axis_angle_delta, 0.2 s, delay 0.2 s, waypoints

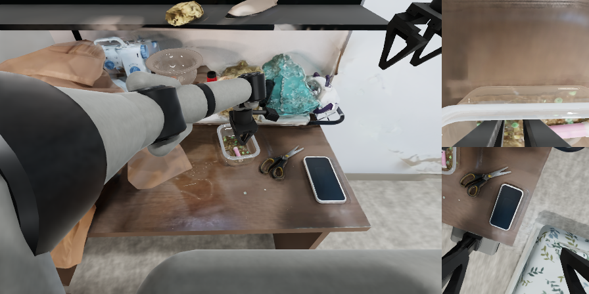R 477 -298 339, 13 14 -98, 35 -93 -9, 89. L 577 -19 23, -2 -6 -100, -98 -20 3, 17. Base. Camera 62 58 527, 69 -1 -72, 0 -100 1

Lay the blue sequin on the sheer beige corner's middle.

right position: 0.0 0.0 0.0; rotation: -0.04 -0.85 -0.53 0.5; gripper: 8.9
left position: 0.2 0.0 -0.3; rotation: 0.24 -0.97 -0.01 0.8; gripper: 1.6
base: -0.1 0.1 0.1
